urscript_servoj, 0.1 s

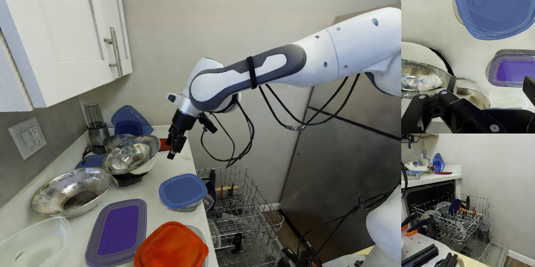R joints -9 9 55 -110 11 136 -51, 455 500 231, 6 44 -90, -100 2 -6, 87. Camera -89 531 551, 87 -25 -42, -27 -96 1
servoj([-0.1548, 0.1637, 0.9582, -1.9169, 0.2000, 2.3821, -0.8944])
rq_move(1)

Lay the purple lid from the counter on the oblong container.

halt
